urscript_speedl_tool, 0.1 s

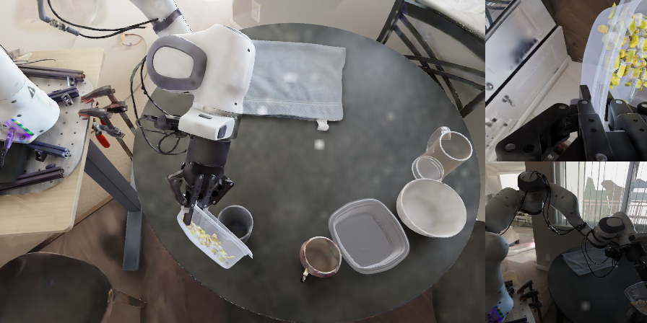R -97 583 178, -26 62 -74, 82 54 17, 15. Camera 849, 0 89 46, 100 0 0

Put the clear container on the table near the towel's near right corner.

speedl(in_tool([0.000, 0.018, -0.030, 0.18, -0.11, -0.07]), a=5)
rq_move(211)
